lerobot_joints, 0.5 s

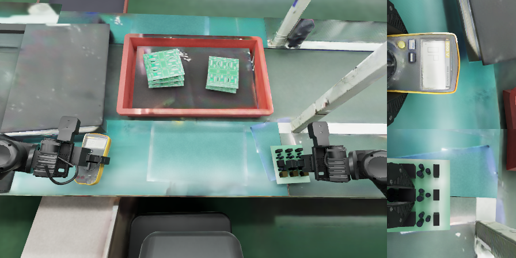R joints -65 -98 70 -118 -133 60 -42, 328 -415 66, 18 2 -98, 6 -100 -1, 22. L joints 70 91 67 -121 146 58 61, 337 329 67, 14 -1 -99, -11 -99 0, 86. Camera 165 7 869, 35 -5 -94, 0 -100 5
{"right_j1.pos": -65.4, "right_j2.pos": -97.5, "right_j3.pos": 69.9, "right_j4.pos": -118.3, "right_j5.pos": -132.8, "right_j6.pos": 60.4, "right_j7.pos": -42.1, "right_grip.pos": 20, "left_j1.pos": 70.3, "left_j2.pos": 91.5, "left_j3.pos": 67.4, "left_j4.pos": -121.2, "left_j5.pos": 146.1, "left_j6.pos": 58.0, "left_j7.pos": 60.6, "left_grip.pos": 80}

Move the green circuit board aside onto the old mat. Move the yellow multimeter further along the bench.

{"right_j1.pos": -65.3, "right_j2.pos": -99.0, "right_j3.pos": 71.0, "right_j4.pos": -114.6, "right_j5.pos": -126.6, "right_j6.pos": 62.3, "right_j7.pos": -34.7, "right_grip.pos": 0, "left_j1.pos": 70.7, "left_j2.pos": 88.8, "left_j3.pos": 67.0, "left_j4.pos": -119.9, "left_j5.pos": 143.7, "left_j6.pos": 58.8, "left_j7.pos": 59.0, "left_grip.pos": 42}
